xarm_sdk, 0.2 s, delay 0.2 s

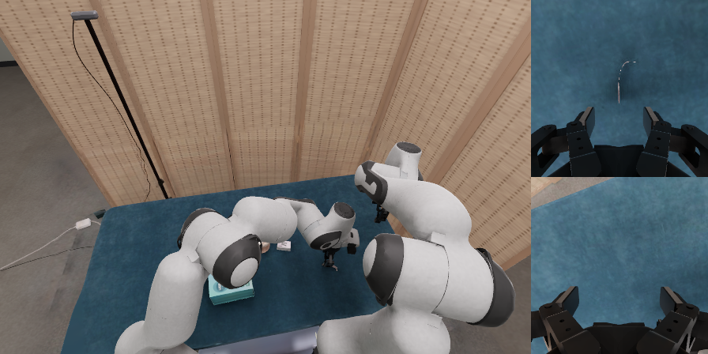R 455 -453 253, 0 0 -100, -97 24 0, 85. L 362 -264 81, 0 2 -100, -98 18 0, 53. Camera -123 10 1106, 68 -4 -73, -6 -100 -1
right.set_servo_cartesian([454.6, -453.4, 252.7, 179.8, 0.1, -103.8])
right.set_gripper_position(849)
left.set_servo_cartesian([362.3, -264.0, 80.7, 179.8, 1.1, -100.1])
left.set_gripper_position(526)

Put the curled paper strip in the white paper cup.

right.set_servo_cartesian([454.6, -453.4, 252.7, 179.8, 0.0, -103.9])
left.set_servo_cartesian([361.6, -269.3, 31.5, 179.9, 0.0, -100.1])
left.set_gripper_position(324)
